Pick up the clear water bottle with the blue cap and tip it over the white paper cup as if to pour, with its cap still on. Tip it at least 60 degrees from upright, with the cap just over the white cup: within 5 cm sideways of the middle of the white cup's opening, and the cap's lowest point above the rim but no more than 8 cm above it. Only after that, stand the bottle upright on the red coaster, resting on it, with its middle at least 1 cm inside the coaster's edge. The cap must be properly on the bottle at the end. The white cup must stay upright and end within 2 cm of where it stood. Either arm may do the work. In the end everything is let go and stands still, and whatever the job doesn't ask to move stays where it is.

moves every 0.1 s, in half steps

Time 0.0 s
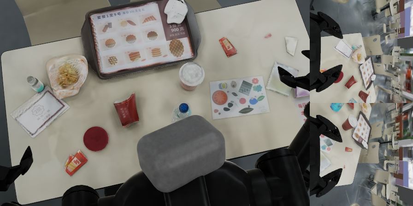C577 R605798356456559568584501554093e588791251 L390800291515558580598500481092e445781190

R492506499500496498500e503500492
R468524495499484490500e511496473
R435548485500470482500e522490444
R397568469500458480500e533482419
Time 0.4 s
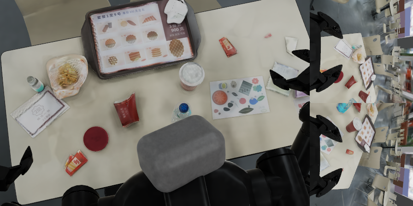C577 R596804355452562563575492565093e591790244 L390800291515558580598500481092e445781190

R359584445502450484500e538472404
R326588415503444494500e541460396
R307580383501446508500e541448394
R308560359498454522500e541440400
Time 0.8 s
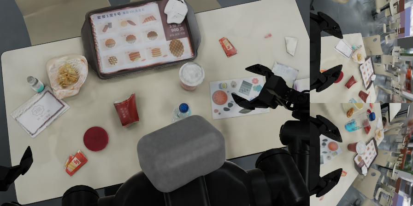C577 R561818338432559545547487587093e598782224 L390800291515558580598500481092e445781190

R323536348495466530500e536436411
R354512360492476533500e530438427
R391498386493486529500e524448446
R439496427494494517500e516466467
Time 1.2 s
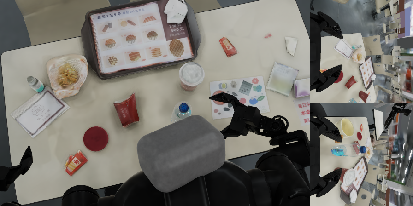C577 R535819315416544533535498593093e604771211 L390800291515558580598500481092e445781190

R474500465495496508500e505486486
R493500491
hold
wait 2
R488504501
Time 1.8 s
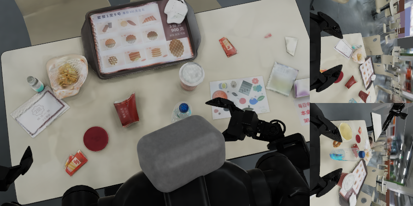C577 R532819312415542531534500594093e604770210 L390800291515558580598500481092e445781190

R479510506
R475512509
R475512509
R475512509e508506517
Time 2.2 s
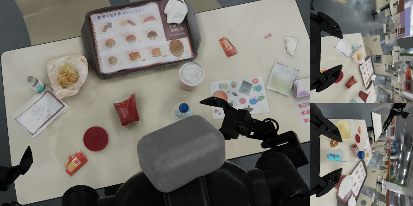C577 R527821313415542531534500594093e604772212 L390800291515558580598500481092e445781190

R477512508e510506517
R477512504
R485508504
R489506507
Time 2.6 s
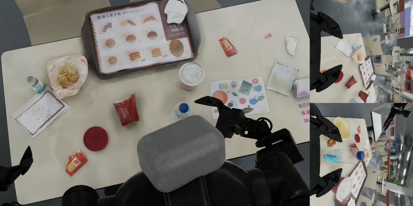C577 R524823314415542531534500594093e604774214 L390800291515558580598500481092e445781190

R487506507
R485508506
R487508507
R489506507e507502511
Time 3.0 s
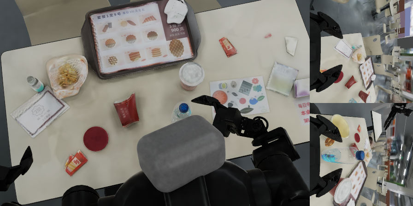C577 R521825315415542531534500594093e603775216 L390800291515558580598500481092e445781190

R489506505e509502511
R490506503
R492506503
R493504505
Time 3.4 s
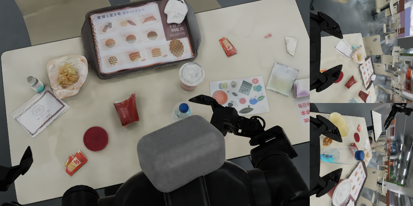C577 R519825316415542531534500594093e604776217 L390800291515558580598500481092e445781190

R493504505
R491504505
R491506505
R491506505
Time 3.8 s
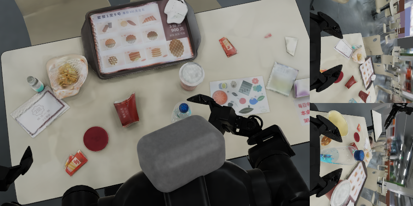C577 R518826316415542531534500594093e603777218 L390800291515558580598500481092e445781190

R493504505
R494504503
R492506503
R491506505
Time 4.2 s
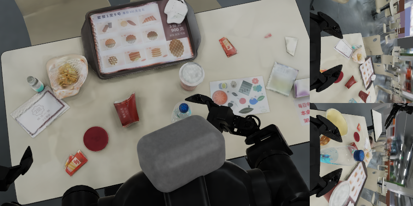C577 R516827317415542531534500594093e603777219 L390800291515558580598500481092e445781190

R495502506e507500507
Re508498505
hold
hold
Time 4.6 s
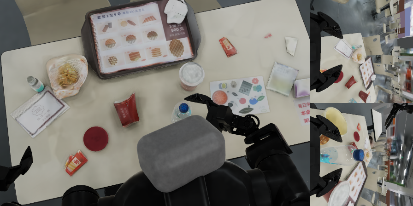C577 R516827317415542531534500594093e603778220 L390800291515558580598500481092e445781190

hold
R500500500500502500460
R500500500500502500460
R498500498500500500460
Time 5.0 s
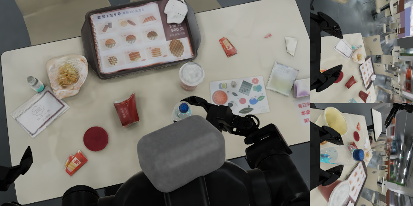C577 R516827318415542531535500594066e603777220 L390800291515558580598500481092e445781190

R500502500500500500475
R500502500500500500483
R500502500500500500483
R500502500500500500483
R500490500
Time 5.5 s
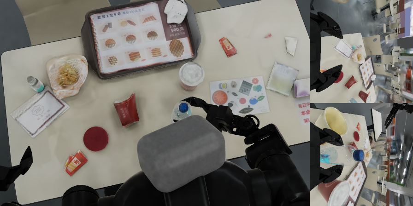C577 R516827317415542531535500594062e603777220 L390800291515558580598500481092e445781190

R500478500
R500466500
R500462502
R500472502
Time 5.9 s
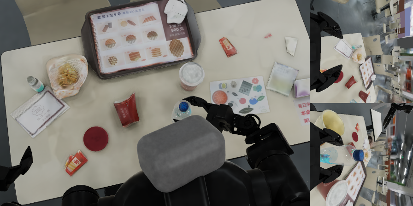C577 R515823317415543531535500594062e604777219 L390800291515558580598500481092e445781190

R500474502
R502468502
R500462502
R500462502
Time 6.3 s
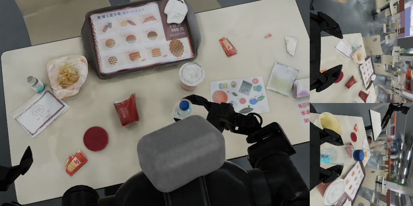C577 R516818317415543531535501594062e604776219 L390800291515558580598500481092e445781190

R500474502
R500486502
R500492500
R500492500
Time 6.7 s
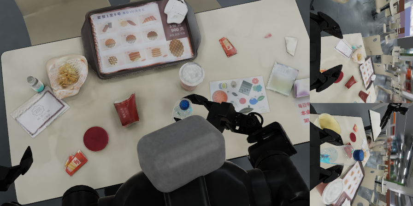C577 R516816317415543531535500594062e605776218 L390800291515558580598500481092e445781190

R500492502
R500494502
R500496502
R500496502
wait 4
R496496504504498498490e503502506
R483488512517490496490e508506521
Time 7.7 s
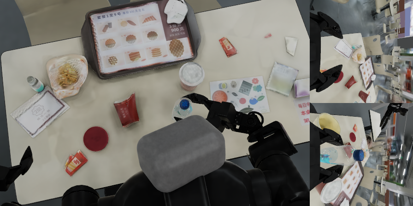C577 R515815318415542531533497594062e606776220 L390800291515558580598500481092e445781190

R466476520533482491490e514514542
R449468525546472487490e520516560
R436464519556464484490e524516579
R427464508566456481490e527512591
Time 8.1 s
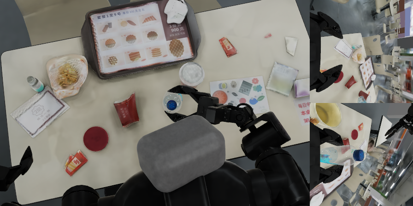C577 R504808322413540527510460591062e610779233 L390800291515558580598500481092e445781190

R427474488571450477490e528504597
R436488473573444476490e530496600
R452510459569442473490e530488600
R473532455563442471490e528480594
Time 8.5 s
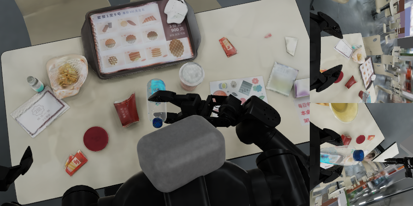C577 R493807315412546513467423554062e616777252 L390800291515558580598500481092e445781190

R493550453557444470490e525474583
R514560463550450469490e523470571
R527562471539458472490e520472556
R528550481528470479490e514476540
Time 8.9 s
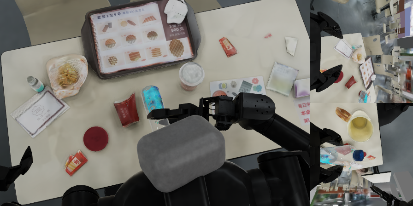C577 R496818308421562501439422511062e620772265 L390800291515558580598500481092e445781190

R519532490515484488490e510486521
R506512497504494496490e503494508
hold
hold
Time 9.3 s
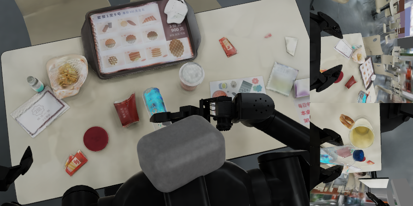C577 R498821307424564500436424504062e621771268 L390800291515558580598500481092e445781190

hold
hold
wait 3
R494496503498502502490e498502500
R475486507491508509490e490510503
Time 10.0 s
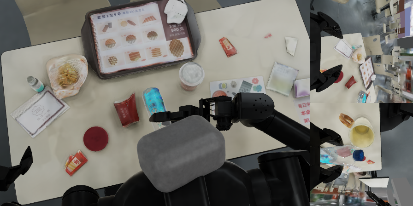C577 R497820307422563500437423507062e620771268 L390800291515558580598500481092e445781190

R450470515482516516490e479518504
R431458521471522523490e469526507
R419452528463528528490e459532510
R410454533457530530490e450536513
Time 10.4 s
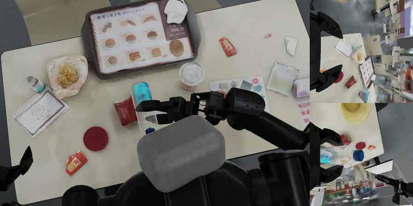C577 R483812313413549503455418536062e613776270 L390800291515558580598500481092e445781190

R406460530449530529490e442538516
R405470528443530526490e434536517
R404484518440528520490e430534519
R403500500436522513490e425530522
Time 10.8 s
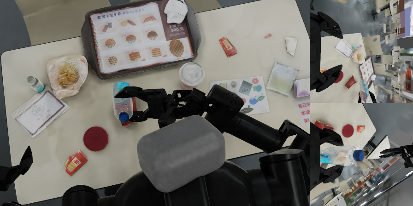C577 R464808319407536506480438576062e600783273 L390800291515558580598500481092e445781190

R404512478437516507490e425524522
R408522460439510502490e425520522
R414526441444504496490e427514520
R425528430452500493490e434510519
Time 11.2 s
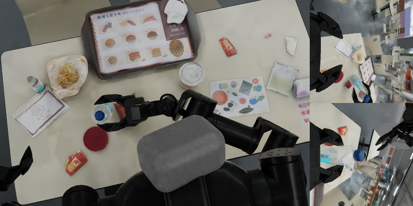C577 R448813312407537499488473595062e587787277 L390800291515558580598500481092e445781190

R438524423461496492490e442506516
R451522426467494490490e450504513
R466514442477494492490e463502510
R480504464488494495490e477500508
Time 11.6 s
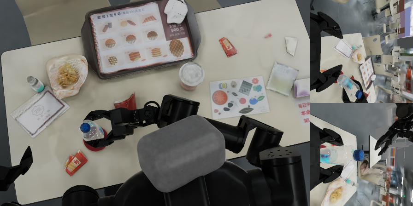C577 R438818298410542486484498599062e578788280 L390800291515558580598500481092e445781190

R491498487e490500503
R496496496
R498498498
R498496498
R498496498
R498496498
R498496500
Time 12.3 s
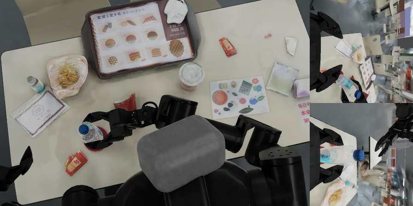C577 R437818296411543484483500598062e576788280 L390800291515558580598500481092e445781190

R498496500
hold
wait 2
R500506500
R500512500
